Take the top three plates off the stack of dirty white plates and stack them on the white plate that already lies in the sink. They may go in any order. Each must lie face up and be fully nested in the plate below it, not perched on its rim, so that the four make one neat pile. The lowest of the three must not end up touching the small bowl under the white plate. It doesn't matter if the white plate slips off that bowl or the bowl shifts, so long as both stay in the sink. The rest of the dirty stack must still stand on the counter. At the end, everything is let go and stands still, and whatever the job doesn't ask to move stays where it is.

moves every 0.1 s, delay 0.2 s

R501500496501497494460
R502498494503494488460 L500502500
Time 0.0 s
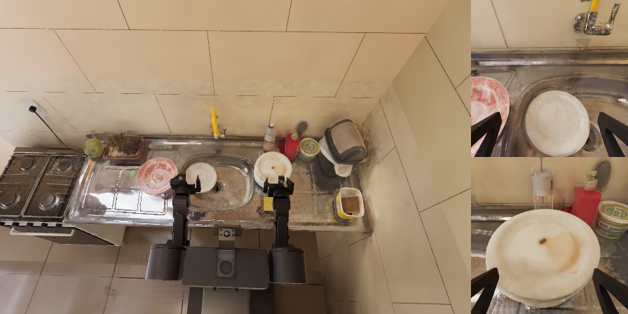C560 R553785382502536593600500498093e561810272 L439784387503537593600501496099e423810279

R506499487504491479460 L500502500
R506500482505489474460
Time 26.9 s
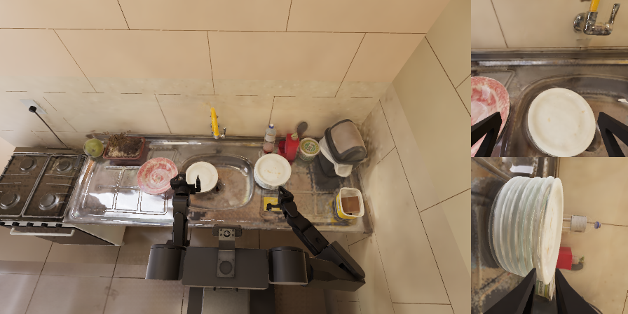C560 R557798376478523595495403522019e618772273 L439784387503537593600501496099e423810279

R500506511
R499505511
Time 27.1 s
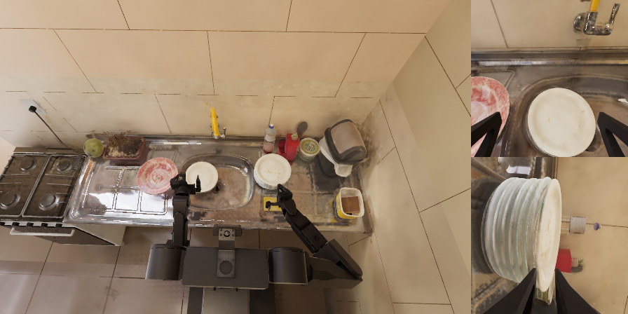C560 R557798379478523595495403522019e617774275 L439784387503537593600501496099e423810279

R499505510
R499506510
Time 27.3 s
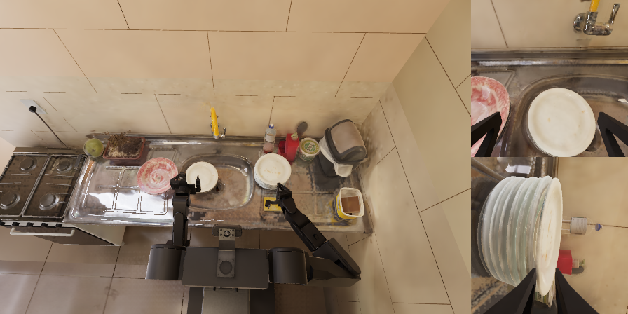C560 R556799380478523595495403522019e616775276 L439784387503537593600501496099e423810279

R501505507
R502503503
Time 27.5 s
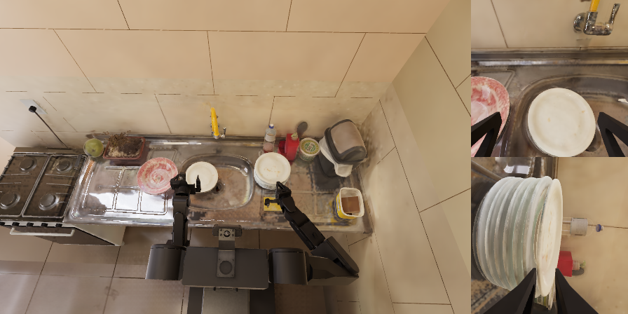C560 R556799382478523595495403523019e615775277 L439784387503537593600501496099e423810279

R502502500499500499481
R502502500499500499481
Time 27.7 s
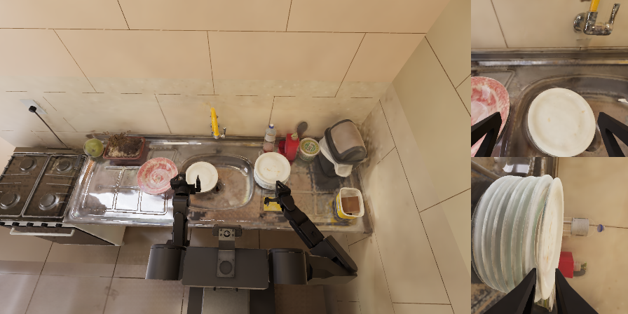C560 R556800383478524595495403523014e615776278 L439784387503537593600501496099e423810279

R502500501501500499493
hold
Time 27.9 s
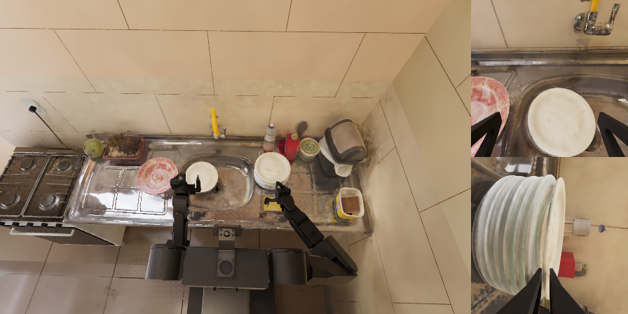C560 R556800383478524595495403524004e615776278 L439784387503537593600501496099e423810279

hold
hold
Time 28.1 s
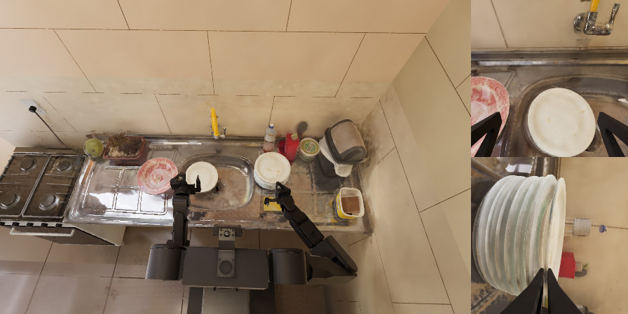C560 R556800383478524595495403524004e615776278 L439784387503537593600501496099e423810279

R501488500502501500497
R501476500505501501497
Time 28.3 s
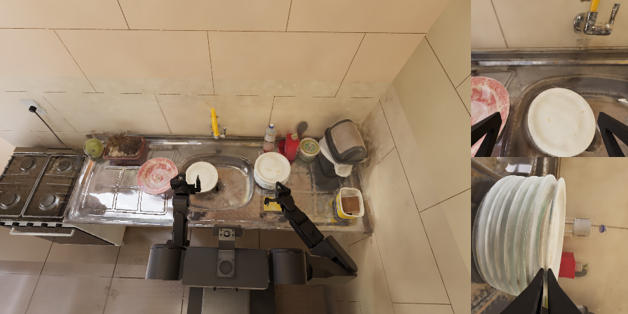C560 R556800383478524595495403524004e615776278 L439784387503537593600501496099e423810279

R487465500507497502497
R477457500508494502497
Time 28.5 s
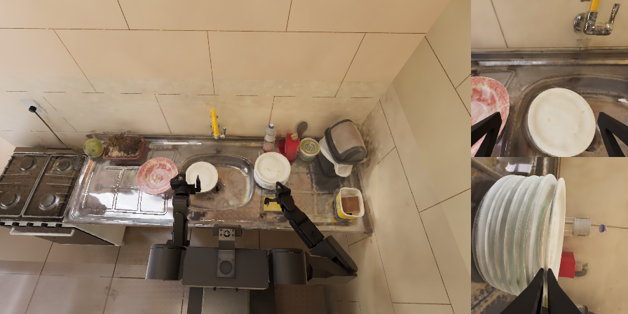C560 R555798383478523595495403522004e615776278 L439784387503537593600501496099e423810279

R453468501506489502497
R433481500505486503498
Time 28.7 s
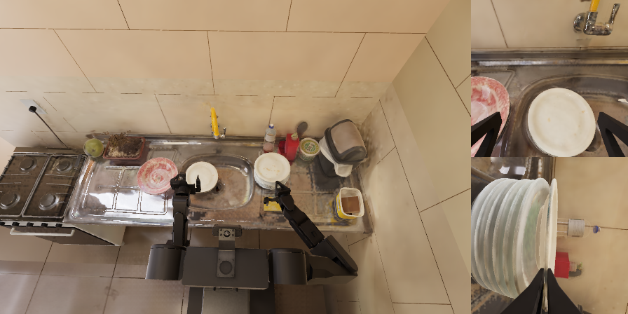C560 R553794383477521595494402520004e615775279 L439784387503537593600501496099e423810279

R420491500503483504498
R418494498501483504498
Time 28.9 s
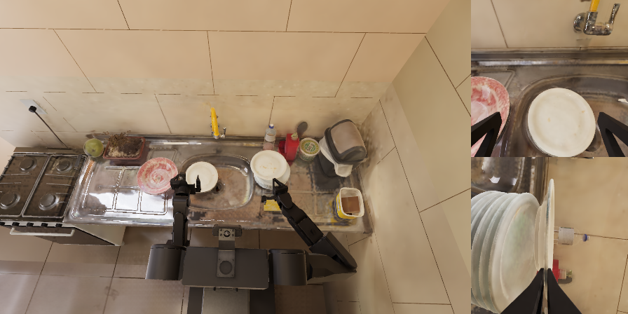C560 R539791384466519592492402517004e610780286 L439784387503537593600501496099e423810279

R426497504502484501498
R430501509503484501498
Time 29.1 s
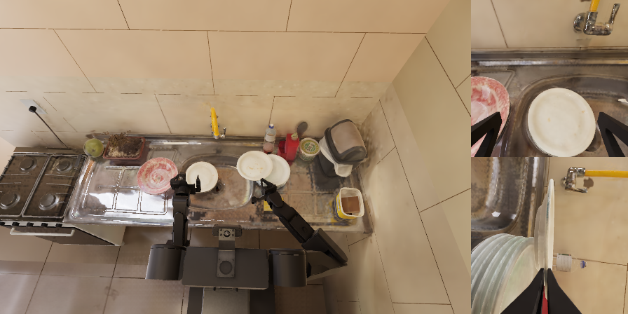C560 R523792384454519587491402517004e604784293 L439784387503537593600501496099e423810279

R431511512501483500498
R433518514500483499498
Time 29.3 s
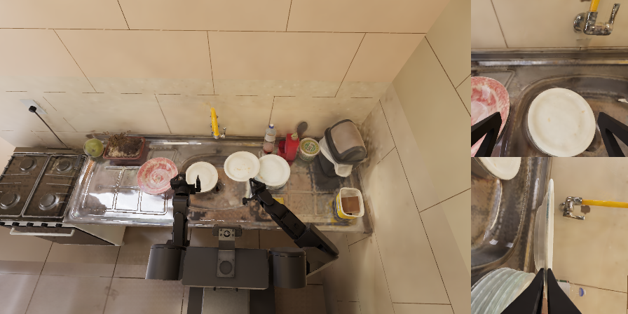C560 R513793386447518583490402515004e599786299 L439784387503537593600501496099e423810279

R435521518500483499498
R436523519500482499498
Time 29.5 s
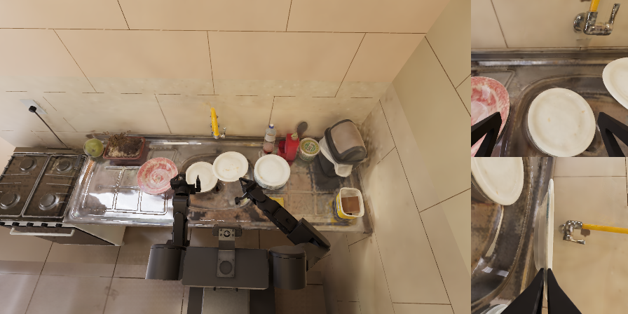C560 R499797388437519575486402514004e592788307 L439784387503537593600501496099e423810279

R440523520500484498498
R443524520500485498498
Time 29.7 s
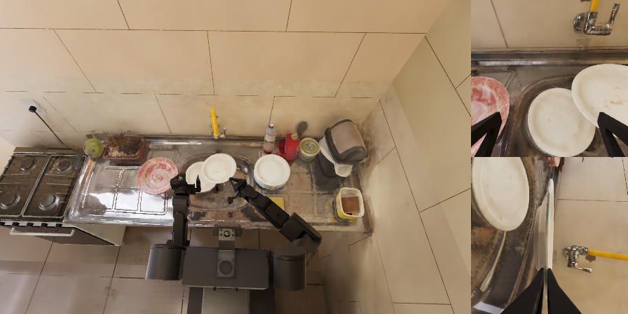C560 R483803392425520563483402512004e582789317 L439784387503537593600501496099e423810279

R454523516500489499498
R466524513500493498498
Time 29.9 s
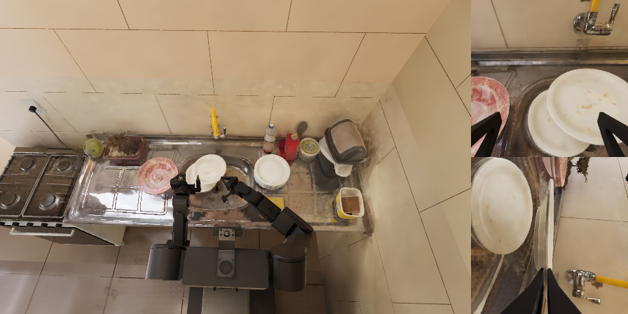C560 R475807394419521556482402510004e576788322 L439784387503537593600501496099e423810279

R482526507500496499498
R491528506500498500498
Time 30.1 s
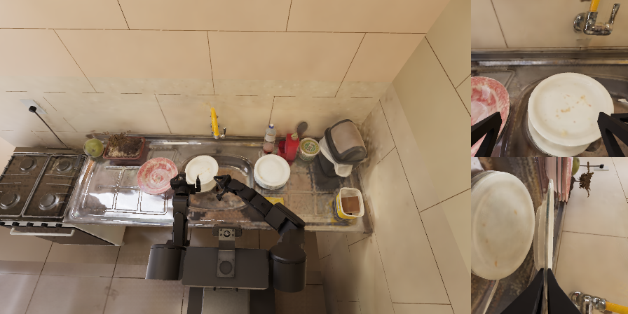C560 R467812397417522551480402509004e569788326 L439784387503537593600501496099e423810279

R495520504
R496514500
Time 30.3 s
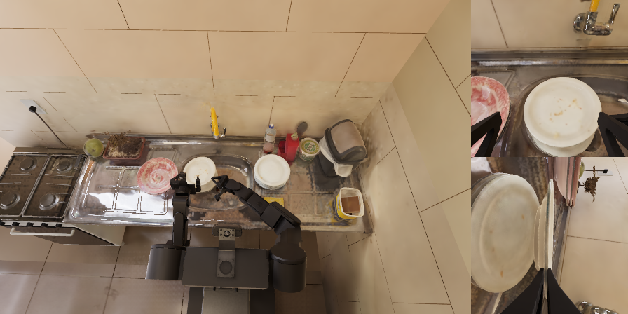C560 R466818398416522549479403508004e565788327 L439784387503537593600501496099e423810279

R495503497
R494499496
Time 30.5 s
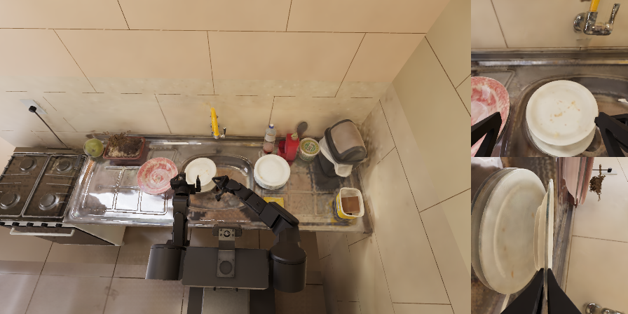C560 R467821399416523550478403509004e564788328 L439784387503537593600501496099e423810279

R494499496
R494499496
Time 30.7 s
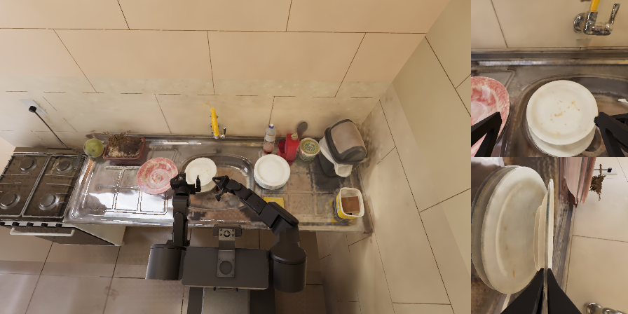C560 R467821399416523550479403509004e564789328 L439784387503537593600501496099e423810279

R494498495
R494498495
R495497497
R496497497
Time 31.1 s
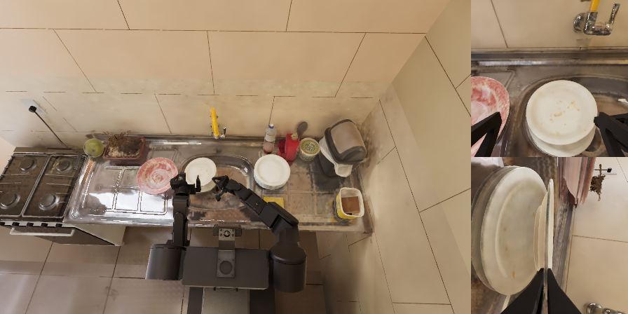C560 R466821399416523550479403509004e564789328 L439784387503537593600501496099e423810279

R497498498
R498497499
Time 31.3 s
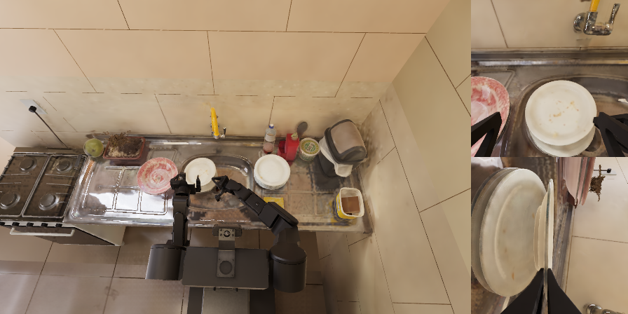C560 R466821399416522549479403509004e563789328 L439784387503537593600501496099e423810279

R499498499
R499498499
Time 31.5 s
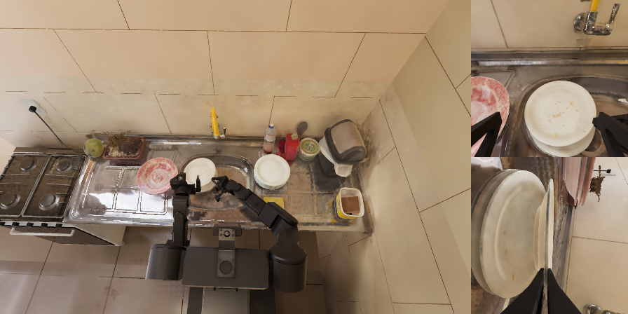C560 R466821399416522549479403509004e563789327 L439784387503537593600501496099e423810279

R499498499
R499498500
R500498501
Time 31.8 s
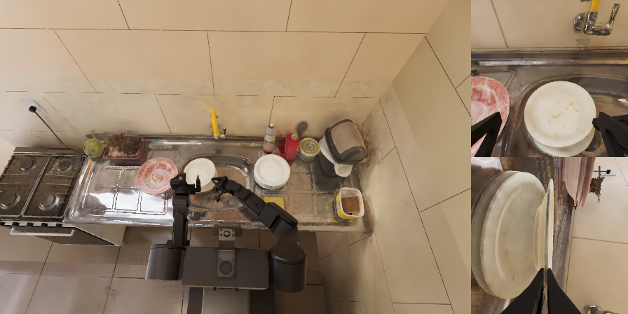C560 R465821398416522549479403509004e563789327 L439784387503537593600501496099e423810279

R500498501
hold
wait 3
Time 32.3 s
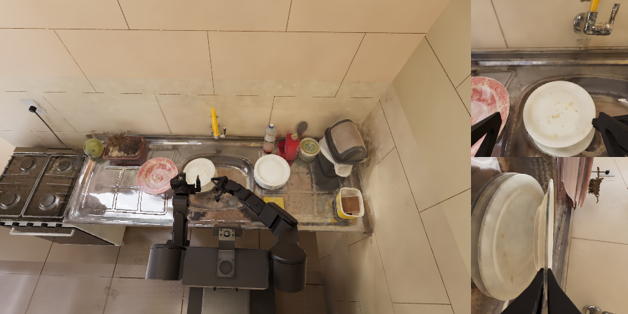C560 R465820398416522549480402508004e563789327 L439784387503537593600501496099e423810279

hold
R502502498
R504502495
R505503493499500500498
R507505492
R508508497499501499514
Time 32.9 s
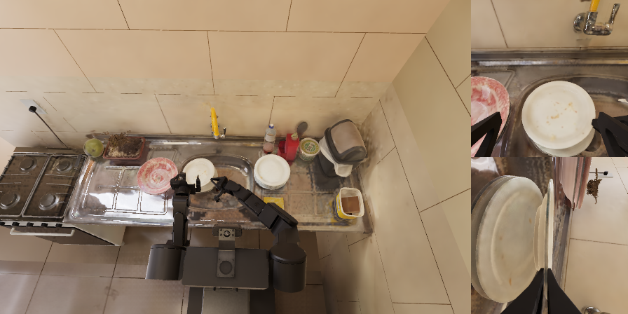C560 R464820396415521548481402508004e563790327 L439784387503537593600501496099e423810279

R506510500499501499513
R504512501499501499523
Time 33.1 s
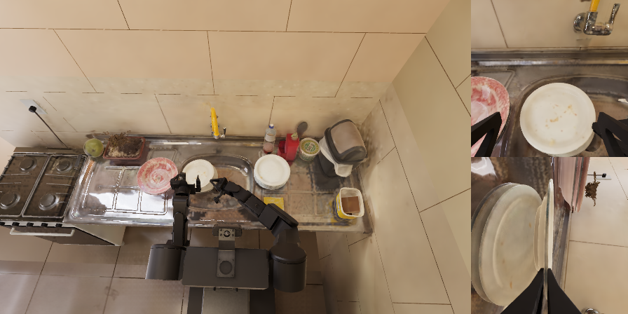C560 R464820395415520548481402508009e564790326 L439784387503537593600501496099e423810279

R506517502498501498514
R506520501498501497521
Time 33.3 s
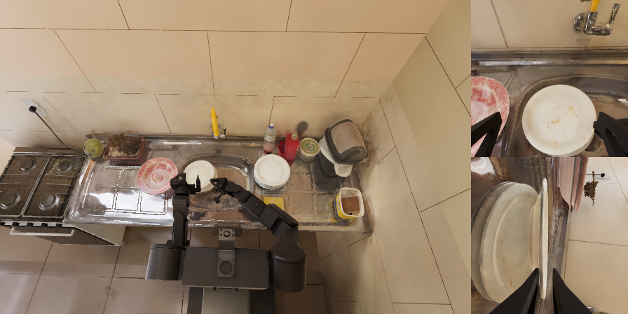C560 R464819396415519548482402507020e564790326 L439784387503537593600501496099e423810279

R504519500498501498514
R503518499498501498521
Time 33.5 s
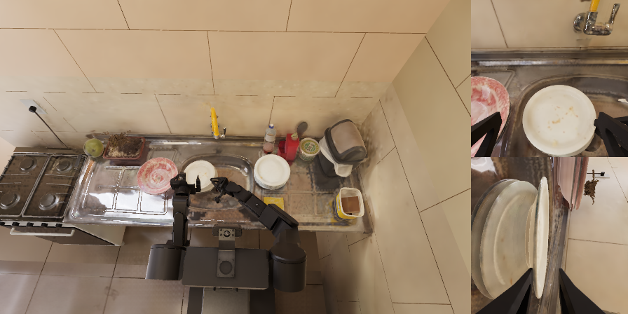C560 R465821397415519549482402507036e564790326 L439784387503537593600501496099e423810279

R502519499497501498514
R504515498498501498508
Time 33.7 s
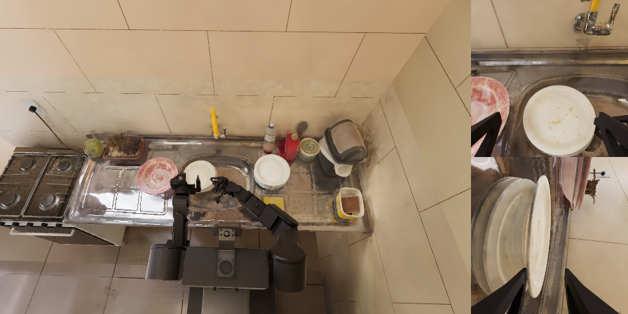C560 R465822397415519549482402507045e563790326 L439784387503537593600501496099e423810279

R505513497498500498500
R505512497498500498500
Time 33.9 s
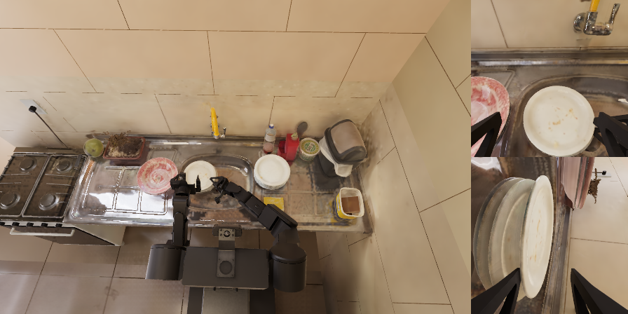C560 R465823396415519549482402508052e563791325 L439784387503537593600501496099e423810279

R506511499498501498500
R506511499498501498500
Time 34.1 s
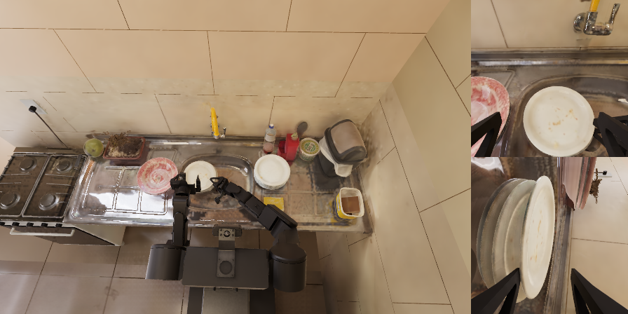C560 R465823396415520549482402508052e563791325 L439784387503537593600501496099e423810279

R506511498
R506511498
R504509498
R503507499
